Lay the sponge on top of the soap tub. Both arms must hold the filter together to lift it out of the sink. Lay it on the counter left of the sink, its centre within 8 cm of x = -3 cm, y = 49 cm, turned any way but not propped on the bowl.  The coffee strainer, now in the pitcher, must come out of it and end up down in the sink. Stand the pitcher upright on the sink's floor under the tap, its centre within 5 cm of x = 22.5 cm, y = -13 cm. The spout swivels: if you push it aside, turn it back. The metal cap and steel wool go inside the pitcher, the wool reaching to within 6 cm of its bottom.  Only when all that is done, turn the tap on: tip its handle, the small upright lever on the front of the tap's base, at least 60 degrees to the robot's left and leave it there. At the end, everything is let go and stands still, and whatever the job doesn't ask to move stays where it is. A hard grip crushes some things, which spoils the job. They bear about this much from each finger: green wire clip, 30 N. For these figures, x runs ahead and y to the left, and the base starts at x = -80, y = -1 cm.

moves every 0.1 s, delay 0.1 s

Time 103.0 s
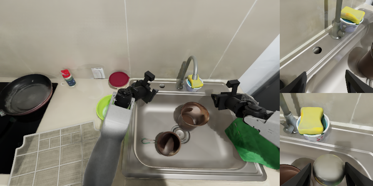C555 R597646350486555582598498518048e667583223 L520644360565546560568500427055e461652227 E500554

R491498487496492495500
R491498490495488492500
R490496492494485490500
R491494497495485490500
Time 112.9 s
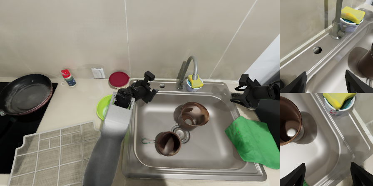C555 R619640347464579550560479577067e672562222 L520644360565546560568500427055e461652227 E500554

R544505496505516509507
R539506495505514509505
R538505495505514509507
R539504497505515510505
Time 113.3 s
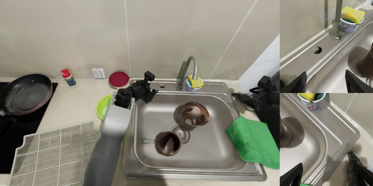C555 R635641346465569564578484560075e674556216 L520644360565546560568500427055e461652227 E500554

R539505497505514510507
R541504497505514509506
R539504497506515509508
R538504497506515509505
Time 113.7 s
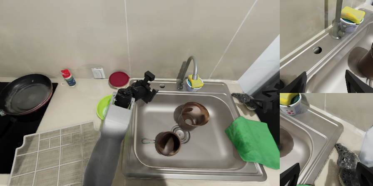C555 R650642346470557576591492542084e674553213 L520644360565546560568500427055e461652227 E500554

R523503497503508505500
R516511501501505503500
R513514506502505504500
R512517507502505504500
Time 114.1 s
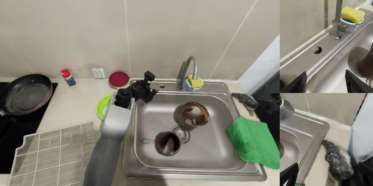C555 R659644347475551582595497531086e674554212 L520644360565546560568500427055e461652227 E500554

R508518503501504503500
R505512502500503502500
R502509503
R501508503
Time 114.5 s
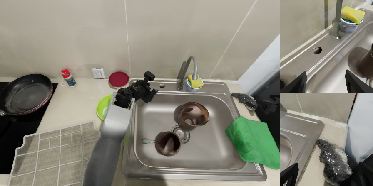C555 R661650348476550583596499528086e674558215 L520644360565546560568500427055e461652227 E500554

R501508503
R499508502
R500508502
R500508502
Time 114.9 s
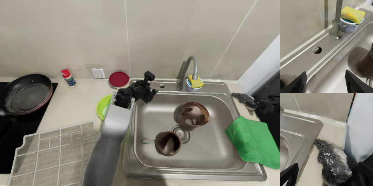C555 R662652350477550583596500527086e673561216 L520644360565546560568500427055e461652227 E500554

R500507501
R499504500
R500502499
hold
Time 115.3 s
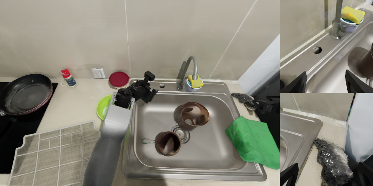C555 R661654350477550583596500527086e673562217 L520644360565546560568500427055e461652227 E500554

hold
hold
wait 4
R503507504500501500500
R506515508500502500500
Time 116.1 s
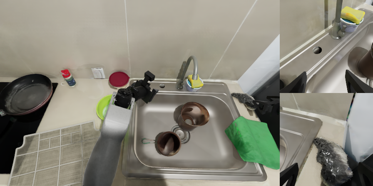C555 R663655350477550583596499527086e673564218 L520644360565546560568500427055e461652227 E500554

R506523511500503501500
R503524510
R502519507500502501500
R500515505
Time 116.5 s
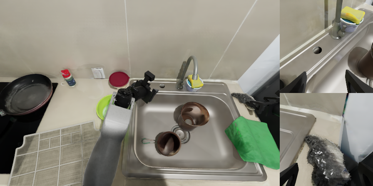C555 R665664354479550584597500524086e671570221 L520644360565546560568500427055e461652227 E500554

R500512505
R501511504
R501507502
R498506502
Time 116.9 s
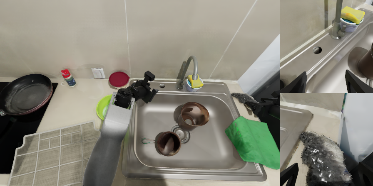C555 R665668356480550584597500523086e670574223 L520644360565546560568500427055e461652227 E500554

R499506502
R500507502
R499507502
R498507502
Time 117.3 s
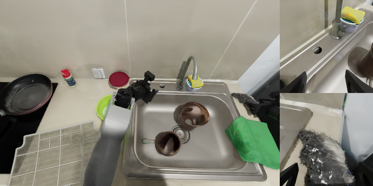C555 R665670357480550584597500523086e669576225 L520644360565546560568500427055e461652227 E500554

R498504501
R499501500500500500495
R500500499500500500495
R501499500500500500490
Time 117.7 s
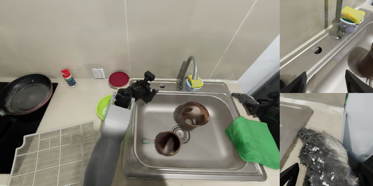C555 R665672357480550584597500523081e669578225 L520644360565546560568500427055e461652227 E500554

R501499500500500499490
R501499500500500499490
R500499500500500500490
R500499500500501500490
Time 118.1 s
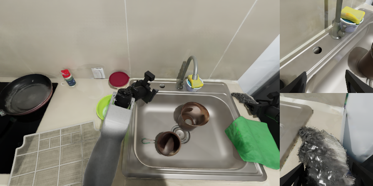C555 R665672357480550584597500523065e669578225 L520644360565546560568500427055e461652227 E500554

R500499500500501500490
R500499500500500500490
R500499500500500500490
R500499500500500500490
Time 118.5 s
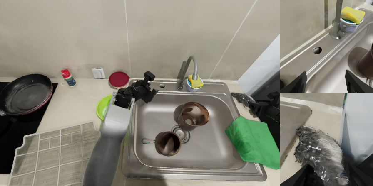C555 R665672357481550585597499523049e669578225 L520644360565546560568500427055e461652227 E500554

R500499500500500500490
R500500500500500500490
R499500499499500500490
R498501499499500500490
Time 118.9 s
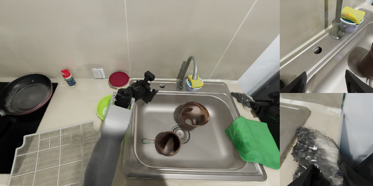C555 R666671357481549585598499522035e669577225 L520644360565546560568500427055e461652227 E500554

R498501499499500500490
R498502499499499500490
R498502498499499500490
R498503498499500500490
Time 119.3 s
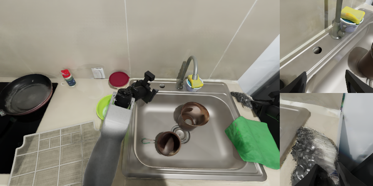C555 R666670358481549585598499522026e669577225 L520644360565546560568500427055e461652227 E500554

R498503498499500500490
R498503497499500500490
R499503497499500500490
R499504497499499500490
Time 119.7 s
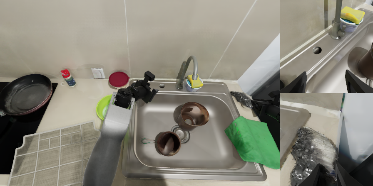C555 R666670358481548585598499522021e669577225 L520644360565546560568500427055e461652227 E500554

R499504497499499500490
R499505496499499500491
R499505496498500500491
R498505496498500500492
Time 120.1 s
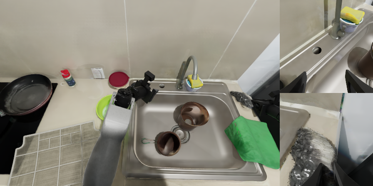C555 R666670358481548586598499522015e669577225 L520644360565546560568500427055e461652227 E500554

R498505497499500500493
R499498501501500501495
R502495502501500500495
R504495502
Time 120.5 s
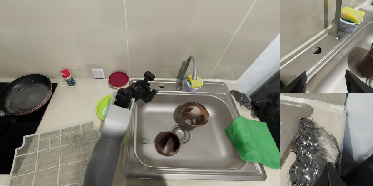C555 R664672356479550584597500524000e669578225 L520644360565546560568500427055e461652227 E500554

R504495502
R503496502
R502496502501500500505
R502496501
R502496501
R501497501
R500498501
R500498501
R500498501
R500498501
hold
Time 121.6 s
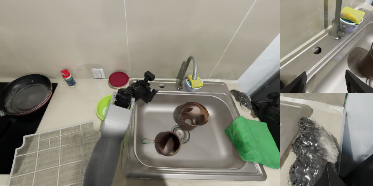C555 R665672357480550584597500523000e669577225 L520644360565546560568500427055e461652227 E500554

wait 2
R500491498
R500484496
R498476491499504500528
R497470489500508499528
R491467487500510500540
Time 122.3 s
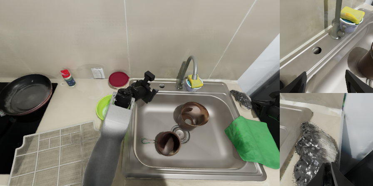C555 R664665354485550585598500518025e671571222 L520644360565546560568500427055e461652227 E500554

R489470484500511500540
R490477486500509500540
R492483489500506501534
R498491495500503500520
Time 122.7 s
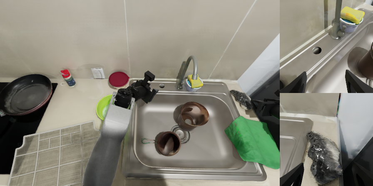C555 R660656349497550587600500504082e673563217 L520644360565546560568500427055e461652227 E500554

R498496498500501500507
R499498500
R498499500
R498499500
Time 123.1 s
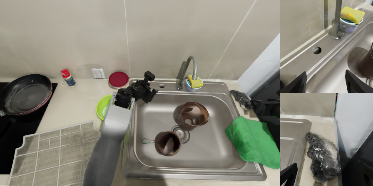C555 R660655349498550587600500503089e673562216 L520644360565546560568500427055e461652227 E500554

hold
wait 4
R498507505500502500500
R497515510500503500500
R492524515500503501500
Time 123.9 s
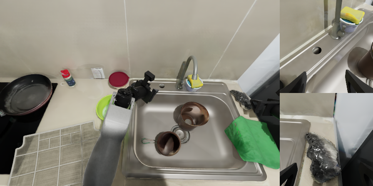C555 R660657350500550587600500500089e672564217 L520644360565546560568500427055e461652227 E500554

R492525515500503501500
R493520512500503500500
R496516509
R497513507
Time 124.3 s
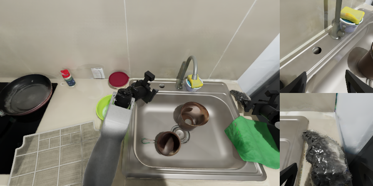C555 R657666355503550587600501496089e670573222 L520644360565546560568500427055e461652227 E500554

R501511505
R500508503
R500506503
R498507502
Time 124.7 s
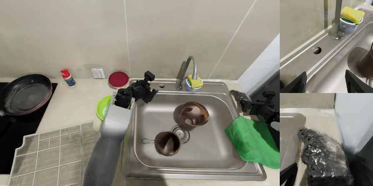C555 R659669357504550587600500495089e669576224 L520644360565546560568500427055e461652227 E500554

R499508502
R499508502
R499507503
R499504502
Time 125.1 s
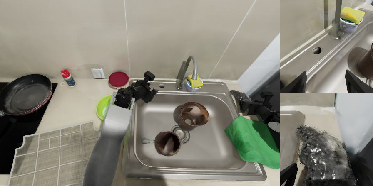C555 R659672358504550587600500495089e669578225 L520644360565546560568500427055e461652227 E500554

R499502501500500500495
R500500500500500500495
R500500500500500500490
R500500500500500500490
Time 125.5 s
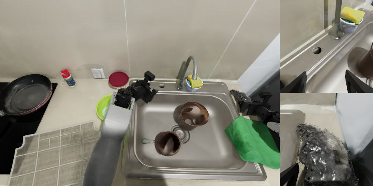C555 R658673358504550587600500495080e668579225 L520644360565546560568500427055e461652227 E500554

R500500500500500500490
R500499500500500500490
R500499500500500500490
R500499500500500500490
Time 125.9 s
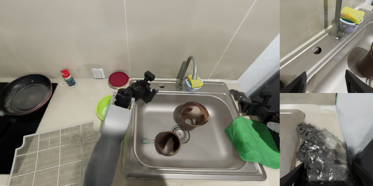C555 R658673358504550587600500495067e668579225 L520644360565546560568500427055e461652227 E500554

R500499500500500500490
R500499500500500500495
R500499500500500500495
R500499500500500500495
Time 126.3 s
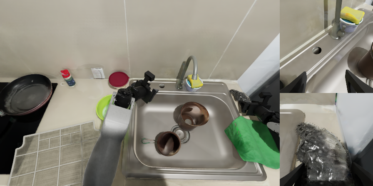C555 R658673358504550587600500495067e668578225 L520644360565546560568500427055e461652227 E500554

R500499500500500500505
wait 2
R498489498
R497479495
R489461494
R488449494
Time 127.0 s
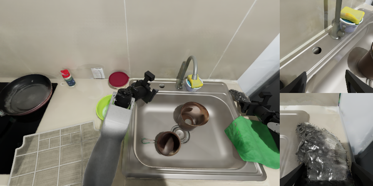C555 R655668355504551586600501495067e670574223 L520644360565546560568500427055e461652227 E500554

R478441500501499499500
R472442504
R466455501500492496500
R463467498498487493500
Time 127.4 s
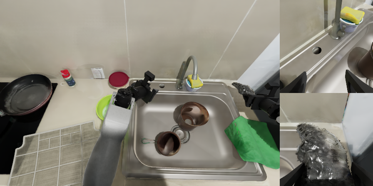C555 R645647355502551586600497499067e672565219 L520644360565546560568500427055e461652227 E500554

R470482496497485491500
R475490496497484491500
R479494496497484491500
R480494496497485491500
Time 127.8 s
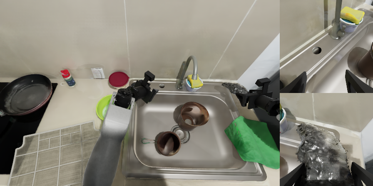C555 R633645353489556582596485523067e673563219 L520644360565546560568500427055e461652227 E500554

R478494496497484491500
R476494496497484491500
R477493497497484491500
R476492498497484491500
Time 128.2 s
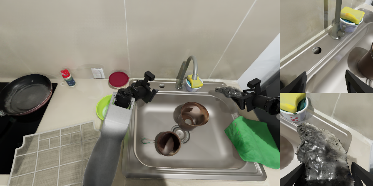C555 R624645350479563575585475545067e673562219 L520644360565546560568500427055e461652227 E500554

R477493498497485491500
R475494497497484491500
R475494497498484491500
R475493498498484491500
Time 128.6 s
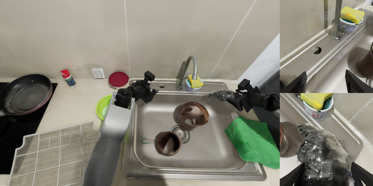C555 R615644348472570565568467565067e672564222 L520644360565546560568500427055e461652227 E500554

R475493498497484491500
R475492499498484491500
R475492499498484492500
R475493498497484492500
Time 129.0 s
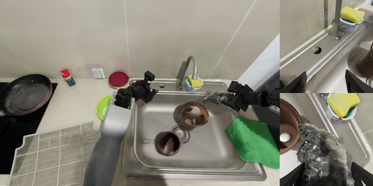C555 R606644346467578554546464581067e671567226 L520644360565546560568500427055e461652227 E500554

R475493498498485491500
R475493498498484491500e494515514
R474494497497484491500e493516515
R474499495496484491500
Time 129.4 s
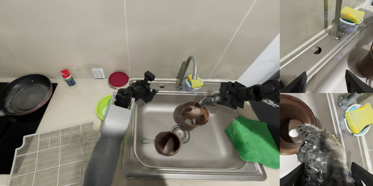C555 R597640346468584544522461590067e669571231 L520644360565546560568500427055e461652227 E500554

R473507491496487491500
R474506497499490490500
R477509499501495490500
R478514498501498490500
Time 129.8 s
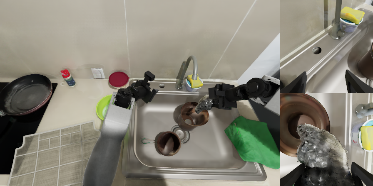C555 R589646343476590535503464593067e666577238 L520644360565546560568500427055e461652227 E500554

R479519495501500489500
R479521495501500489500
R478519497502500490500
R479519498502500490500
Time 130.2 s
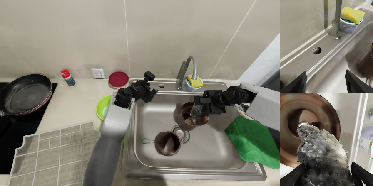C555 R582656340491593537498463593067e661584244 L520644360565546560568500427055e461652227 E500554

R482521498501500490500
R485521499501500492500
R491512502501500495500e489515507
R496511502501500497500e492513502
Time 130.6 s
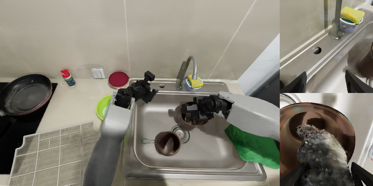C555 R575664339502593537492463593066e656591250 L520644360565546560568500427055e461652227 E500554

R500514501501501497500
R500518497500501497500
R498513497499501498500
R498508500500500498500
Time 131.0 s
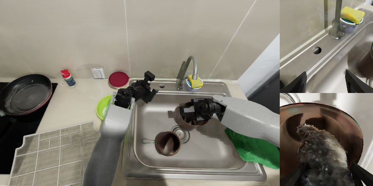C555 R576670339506592538492463593066e654594251 L520644360565546560568500427055e461652227 E500554

R499506502
R501505502e495509497
R501506500500501498500e495510496
R499509497
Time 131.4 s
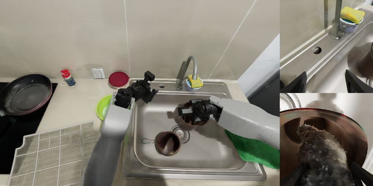C555 R577672341508592539491461592066e652597251 L520644360565546560568500427055e461652227 E500554

R498510496
R499504499
hold
hold
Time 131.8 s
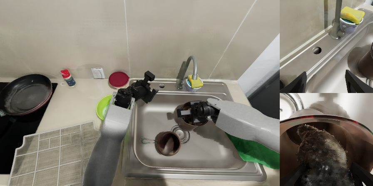C555 R576674339509592538491463592066e651599251 L520644360565546560568500427055e461652227 E500554

hold
R500489498501500499514
R499480496501500499509
R498469494
